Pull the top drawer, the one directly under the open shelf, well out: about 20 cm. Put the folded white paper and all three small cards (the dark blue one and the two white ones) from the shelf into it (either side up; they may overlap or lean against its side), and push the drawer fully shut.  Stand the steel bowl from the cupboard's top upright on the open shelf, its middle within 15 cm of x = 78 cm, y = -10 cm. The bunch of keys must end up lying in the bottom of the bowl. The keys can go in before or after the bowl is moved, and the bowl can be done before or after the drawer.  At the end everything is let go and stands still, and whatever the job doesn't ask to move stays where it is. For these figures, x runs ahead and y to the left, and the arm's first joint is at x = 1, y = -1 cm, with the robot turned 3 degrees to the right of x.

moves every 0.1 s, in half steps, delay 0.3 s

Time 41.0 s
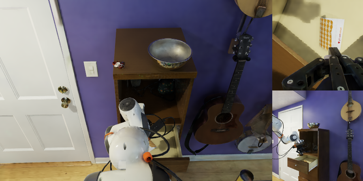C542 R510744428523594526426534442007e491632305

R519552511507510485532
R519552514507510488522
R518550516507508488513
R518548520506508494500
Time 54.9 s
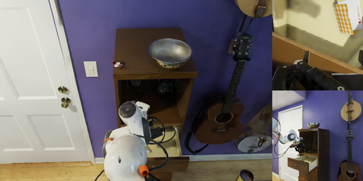C542 R509735431521589541409533476087e489633298

R508506606520524521500
R506506606518524520500
R502504604517522518500
R497506606516518517500
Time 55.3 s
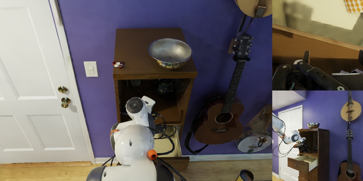C542 R512735445516586548404525488087e494633309

R491506607515516514500
R488508609513514513500
R490506583510510511500
R488506586510510511500
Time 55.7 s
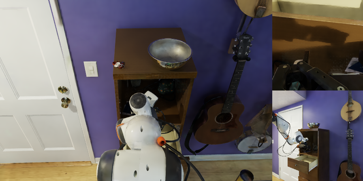C542 R512736458514584553401517498087e500634321

R486504589511512509500
R483502602513512510500
R485502580509510508500
R485506582508508507500
